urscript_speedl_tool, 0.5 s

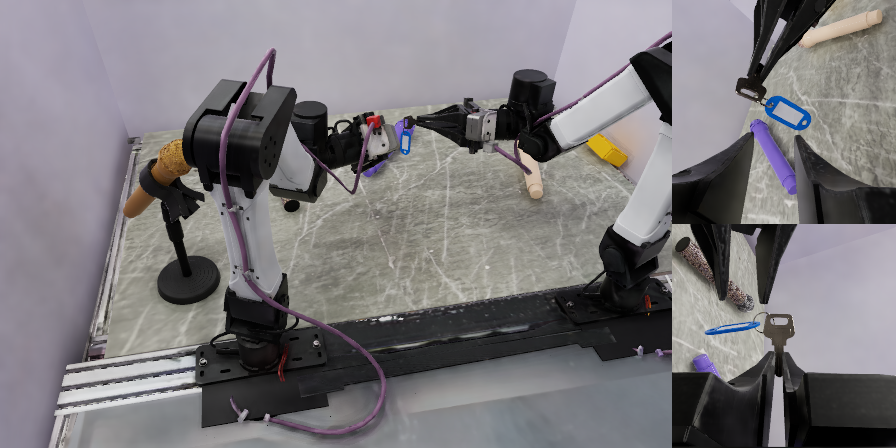R 163 486 864, -100 2 2, -1 -95 31, 7. L 96 509 836, 89 1 45, 31 71 -63, 34. Camera 687, 0 65 76, 100 1 0

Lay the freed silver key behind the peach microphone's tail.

speedl(in_tool([0.000, 0.001, 0.000, 0.25, -0.06, 1.57]), a=5) # right
rq_move(255) # right
speedl(in_tool([0.000, 0.000, 0.000, 0.00, 0.00, 0.00]), a=5) # left
rq_move(155) # left
